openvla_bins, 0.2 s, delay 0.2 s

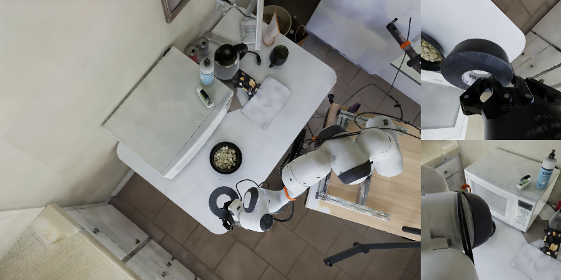R 58 369 1430, -49 12 86, -9 98 -18, 44. Camera 1620, 1 -17 -99

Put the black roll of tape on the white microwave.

128 128 129 128 128 128 14
